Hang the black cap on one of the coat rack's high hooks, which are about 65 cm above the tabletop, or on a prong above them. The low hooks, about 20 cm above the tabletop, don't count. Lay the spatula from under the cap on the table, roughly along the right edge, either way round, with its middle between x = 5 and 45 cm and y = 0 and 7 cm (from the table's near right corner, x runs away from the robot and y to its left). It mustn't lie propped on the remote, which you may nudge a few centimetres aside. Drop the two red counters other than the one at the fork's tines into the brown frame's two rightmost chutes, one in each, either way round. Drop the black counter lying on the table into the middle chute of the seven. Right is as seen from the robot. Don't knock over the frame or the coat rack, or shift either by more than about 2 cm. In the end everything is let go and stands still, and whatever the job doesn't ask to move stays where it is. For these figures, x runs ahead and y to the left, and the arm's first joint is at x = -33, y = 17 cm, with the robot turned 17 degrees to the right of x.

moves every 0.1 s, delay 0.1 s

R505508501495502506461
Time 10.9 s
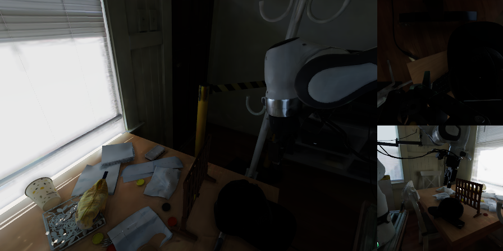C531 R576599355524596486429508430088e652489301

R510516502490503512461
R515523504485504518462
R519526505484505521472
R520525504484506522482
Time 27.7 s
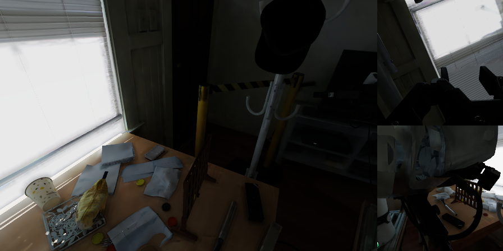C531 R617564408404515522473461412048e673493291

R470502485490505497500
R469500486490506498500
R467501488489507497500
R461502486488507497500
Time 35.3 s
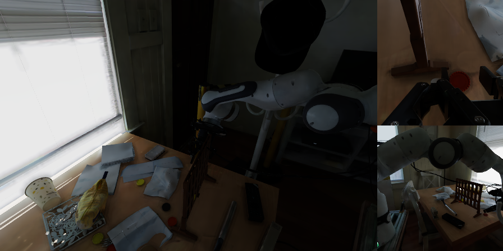C531 R512652406468570436410500545048e602554364

R502500501
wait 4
R499506497
R497512495
R496516494
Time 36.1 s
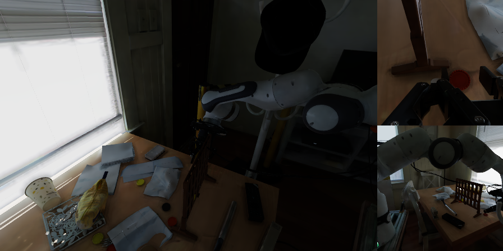C531 R512653406468570436411501545048e602554364

R495517494
R495513496
R495511498
R496509500
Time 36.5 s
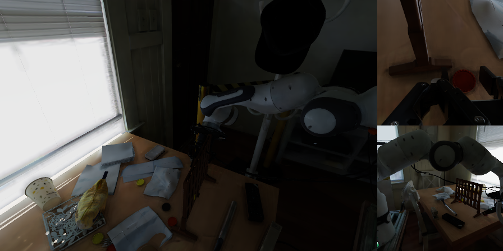C531 R512657404469570436411502545048e601556364

R496508501
R497508501
R497507500
R497507500
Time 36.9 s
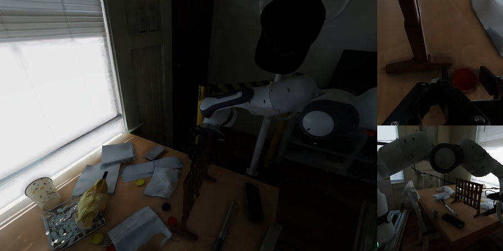C531 R512659404469570436411502545048e601558364

R497507500
R497505500
R498505500
R498505500
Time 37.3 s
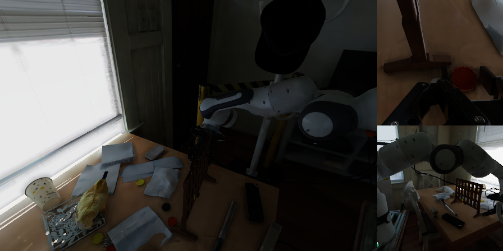C531 R511660404469570436411501545048e601559364

R498505499
R499505499
R499505499
R500505499
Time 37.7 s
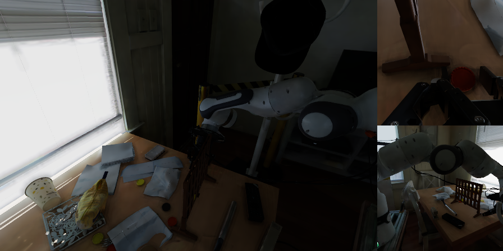C531 R511660404468570436411501545048e601559365

R501505499
R501505500
R501505500
R501505500
R501505500
R501505500
R501505500501499499460
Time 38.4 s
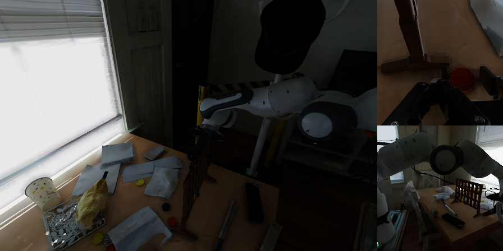C531 R511660404468570436411500545048e601559365

R501505500501499499460
R501505500501499499460
R502506500501499499464
R503504500501499499469
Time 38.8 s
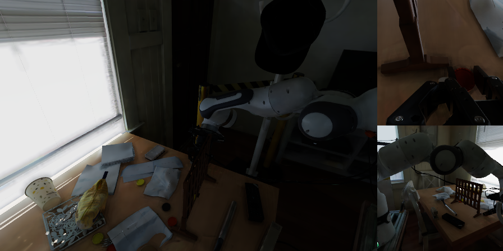C531 R510659404468570436410500545032e601559365

R503504500501499499469
R503497500501499499469
R502490500
R498466501502498500490
R493443502503497500490
R486421501508493502490
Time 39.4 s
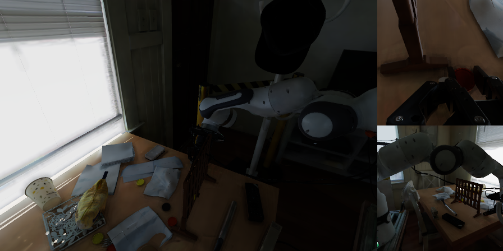C531 R509657405467570437410498544032e600557364

R491430499507493500490
R491424494509490500490
R491423492510487500490
R490418492512485501490
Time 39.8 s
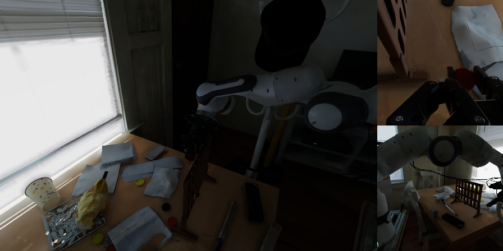C531 R502638406469575442408490537032e600550361

R488413492513484502490
R488411492514483503490
R491416490515483503490
R494422489515482503490
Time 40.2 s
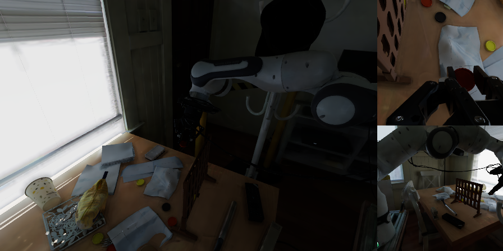C531 R494616405473582450404480521032e598543356

R499431485516481503490
R502437482516481503490
R507445478517481503490
R511450475518481504490
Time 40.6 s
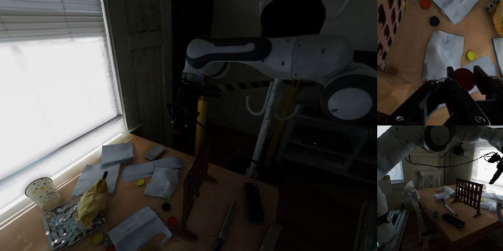C531 R489599401475588459404473499032e598535350

R518455473519481504490
R525459472520480504490
R534462474520480504490
R542463476520481505490
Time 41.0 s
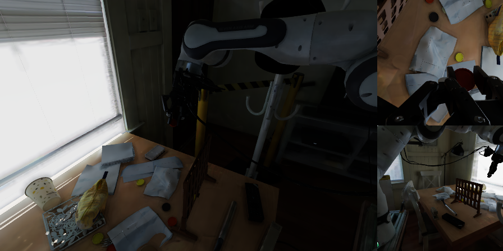C531 R487588395475593473409468474032e601522342

R552466480519481505490
R559467483519481505490
R565471485520481505490
R568474487520481505490
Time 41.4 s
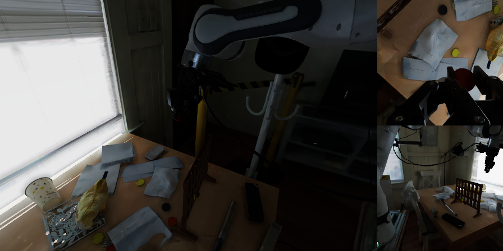C531 R494580392472595487419469451032e611508332

R568481487520481505490
R566487487520481505490
R561497487520481506490
R556504488520481506490
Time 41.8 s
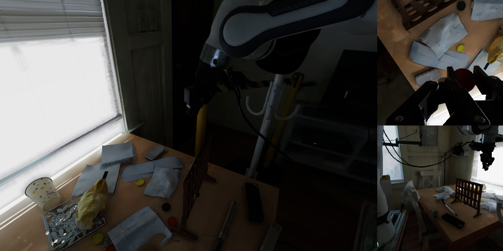C531 R506576391467594500432476430032e624498323

R551514488520481506490
R546520489520481506490
R542525489520481506490
R538526489518482506490
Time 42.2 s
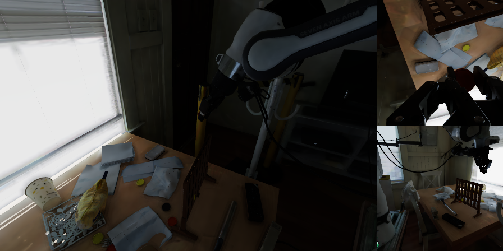C531 R515583391459590512449488415032e633493317

R531517489513486505490
R524513491508491504490
R517509493505494503490
R512507495503496502490
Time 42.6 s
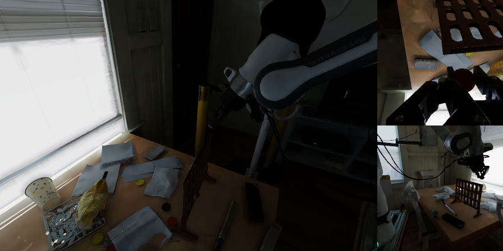C531 R520591390454587518460497409032e636492315

R510506495502497502490
R508505496502498502490
R507505497
R506505498
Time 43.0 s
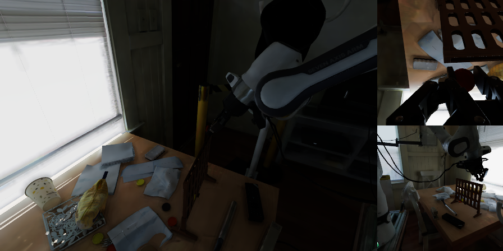C531 R520594389453586519462499407032e636492316

R505505499501499501490
R505504499
R505502499
R505499498
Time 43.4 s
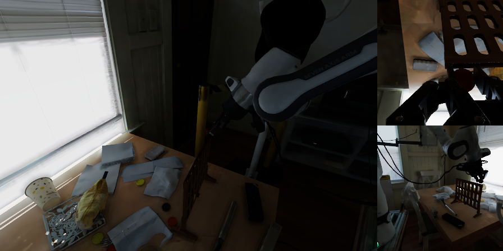C531 R520597390453586519463500407032e634493316

R506496498
R506495497
R506495497
R506495497
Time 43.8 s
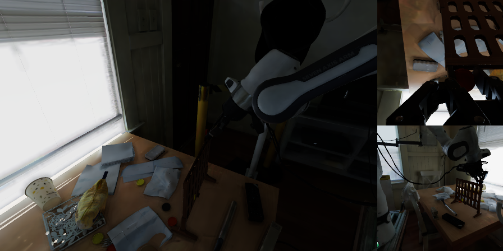C531 R520597390453586519463500407032e634493316

R506495497
R506495497
R506495498
R504496498
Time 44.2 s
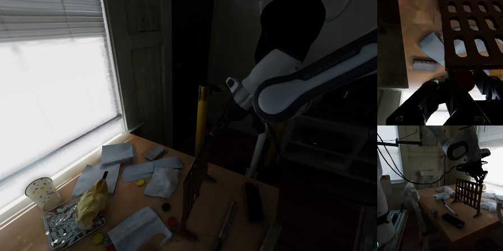C531 R521597389452586519463500407032e635493316

R502498499
hold
hold
hold
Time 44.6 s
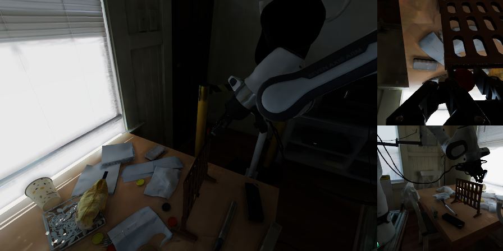C531 R522596389452585519463500407032e636492315

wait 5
R498503499
R496505497
R496506498
R497507498
R497506500
R496505501
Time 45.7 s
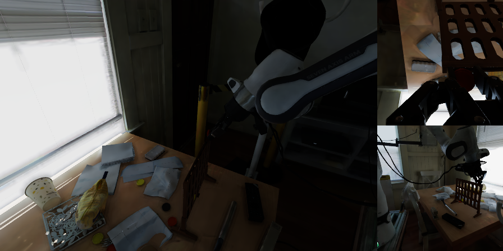C531 R521597388452586518463499407032e635492315

R495505502
R494505502
R494505502
R494505502
R494505502
R494505502
R495505502
R497505502
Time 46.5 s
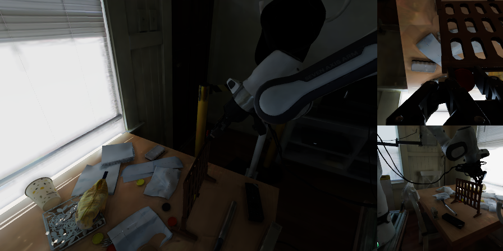C531 R520598388452586519463500407032e634493316

R499504501
hold
hold
hold
